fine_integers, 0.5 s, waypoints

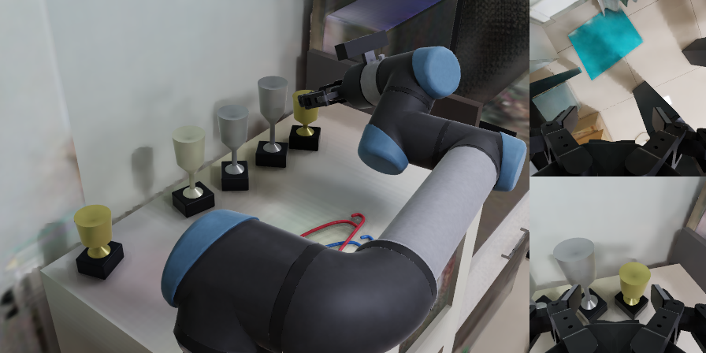R 242 -1033 159, 76 -42 -49, -48 -88 0, 78. L 329 256 9, 0 -1 -100, -66 -75 1, 85. Camera -119 -2 724, 34 -75 -57, -91 -42 0
24180,-103260,15935,24353,-6230,14216,7779,32906,25563,925,29314,-11059,9,8495

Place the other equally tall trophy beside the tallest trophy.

25617,-108286,13457,24016,-6051,14787,7765,32903,25564,919,29314,-11058,7,8493
